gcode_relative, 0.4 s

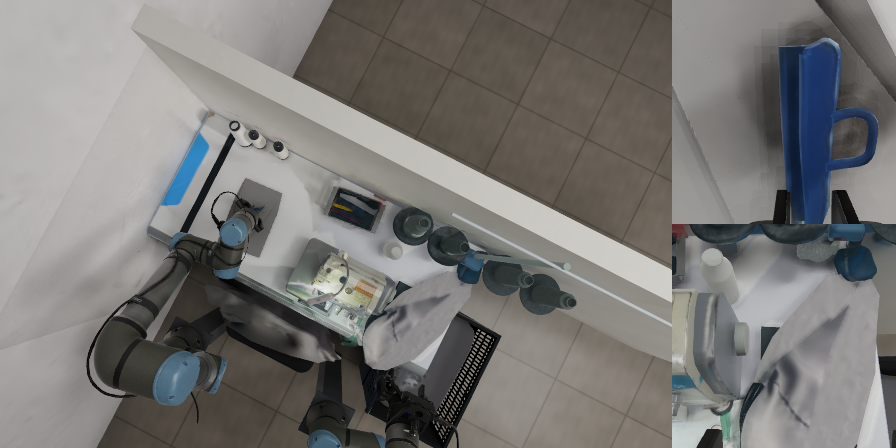R 374 -368 574, 48 -1 -88, -1 -100 1, 88. L 577 300 210, 25 16 -96, 45 85 26, 24. Camera 621 -26 1615, 4 2 -100, 46 -89 0

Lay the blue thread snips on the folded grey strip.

T2 G91 G1 X-0.3 Y0.0 Z-6.7 A0.0 B0.0 C0.0 S43.7
